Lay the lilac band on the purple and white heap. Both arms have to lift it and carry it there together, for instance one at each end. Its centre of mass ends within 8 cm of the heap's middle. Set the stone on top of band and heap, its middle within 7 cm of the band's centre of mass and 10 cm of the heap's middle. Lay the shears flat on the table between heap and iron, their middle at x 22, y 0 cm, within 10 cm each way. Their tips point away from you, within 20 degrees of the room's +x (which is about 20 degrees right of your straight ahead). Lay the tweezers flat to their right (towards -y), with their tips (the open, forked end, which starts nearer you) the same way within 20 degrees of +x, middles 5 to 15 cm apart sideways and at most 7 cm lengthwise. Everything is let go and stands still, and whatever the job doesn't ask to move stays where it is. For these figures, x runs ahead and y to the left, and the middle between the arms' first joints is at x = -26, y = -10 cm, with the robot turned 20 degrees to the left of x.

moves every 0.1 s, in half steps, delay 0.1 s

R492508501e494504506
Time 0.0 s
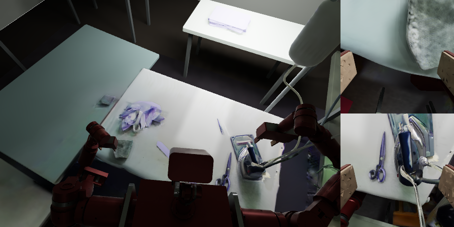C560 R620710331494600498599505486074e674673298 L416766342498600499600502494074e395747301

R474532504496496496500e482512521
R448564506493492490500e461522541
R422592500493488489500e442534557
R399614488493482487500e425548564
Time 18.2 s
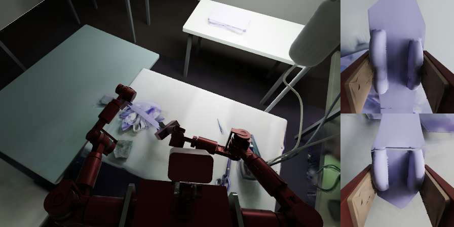C560 R492774377465585539576502565035e582704318 L436773427498595530562478575037e416707337

R498504502 L498502502
R498504502 L498504502
R498504502 L498504502502500500490
R498504502 L498504504
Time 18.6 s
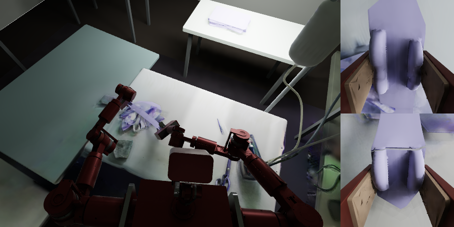C560 R492775378465585539576502565035e581704317 L436773428499595530562477575037e416707337

hold
hold
hold
hold
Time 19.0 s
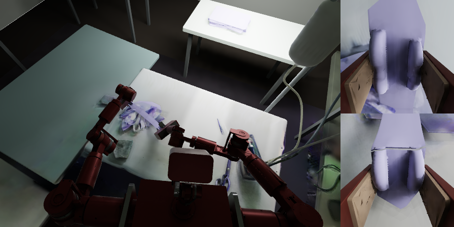C560 R492775378465585539576502565035e580705317 L436773428499595531562476575037e416707337

hold
R500500500500500502518 L500500500500500500517
R500500500500500502518 L500500500500500500517
R498500498500500500510 L500500498500500500509
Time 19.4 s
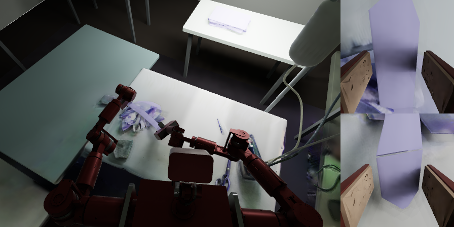C560 R491775378464585539576502566048e580705317 L436773428499595531562476575050e416707337

hold
hold
hold
R508470497498502498500 L501470492500504500520
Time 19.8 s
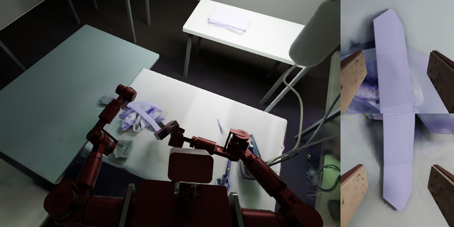C560 R491775378464585539576502565054e581704318 L437773428499595531562476575055e415708337

R515440493496506498500 L503440486500508500520
R535442487490516495500 L503442468500520504500
R553454480481524491500 L508452447500530506500
R554458478481526491500 L507460441500532504500
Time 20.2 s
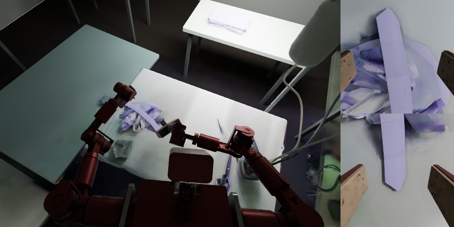C560 R498764374472589534583505556054e584698321 L439761421501595531573478565074e407708336

R554458478481524491500 L506460443500534504500
R556458478479524492500 L508458443502534506500
R554458478481526493500 L507460441502532506500
R554458478481526491500 L507460441500532504500
